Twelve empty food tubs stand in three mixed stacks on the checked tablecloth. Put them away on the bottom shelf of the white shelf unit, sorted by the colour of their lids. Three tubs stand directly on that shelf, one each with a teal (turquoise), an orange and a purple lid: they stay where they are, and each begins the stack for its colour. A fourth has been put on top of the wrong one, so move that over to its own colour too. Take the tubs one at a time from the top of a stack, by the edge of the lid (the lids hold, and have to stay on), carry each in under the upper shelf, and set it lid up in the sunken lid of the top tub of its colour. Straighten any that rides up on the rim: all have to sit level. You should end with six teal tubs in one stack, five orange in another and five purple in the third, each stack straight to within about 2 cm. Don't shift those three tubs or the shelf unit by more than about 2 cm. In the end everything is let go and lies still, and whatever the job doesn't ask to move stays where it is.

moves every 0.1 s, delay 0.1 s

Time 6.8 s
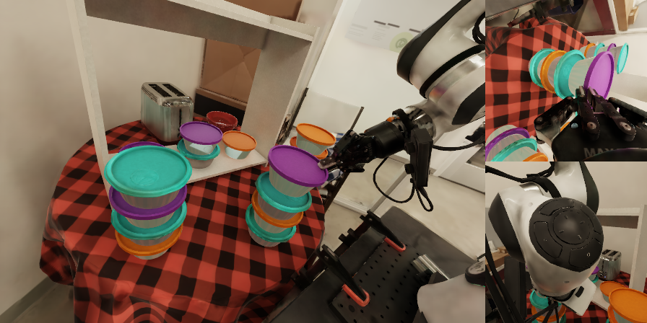C534 R560562347426566490435425490010e608416295

R500497497
R500497499
R499498500
hold
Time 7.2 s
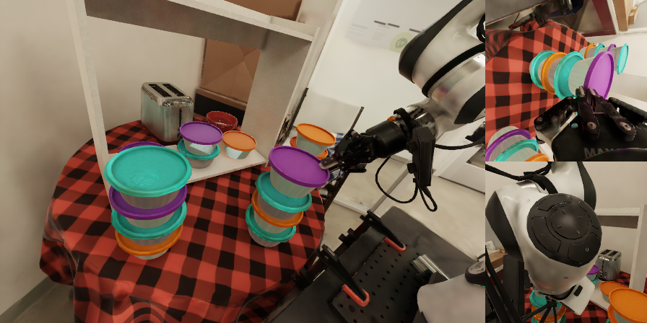C534 R560561347426567489434425491010e609416294

hold
hold
hold
hold
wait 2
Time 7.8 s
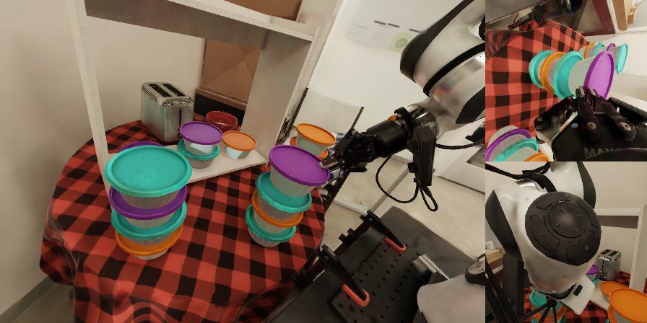C534 R560561347426566490434425491010e610416293

hold
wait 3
R491499504
R480496508
R460492516500502500490
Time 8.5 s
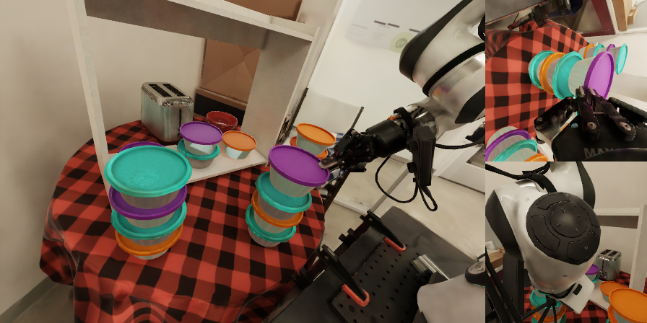C534 R559561346426566489434425491010e610416293

R442488524501503500490
R427487529500504500490
R420488531500505499490
R418492532499506499490
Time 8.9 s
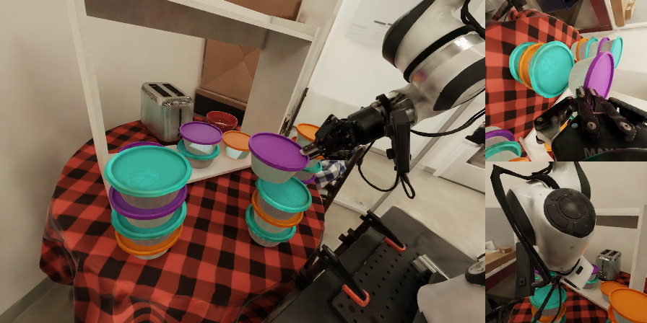C534 R544557352425566491435425491010e606416294

R417496532499506499490
R416501531499507499490
R415506531499508499490
R414513530499508499490
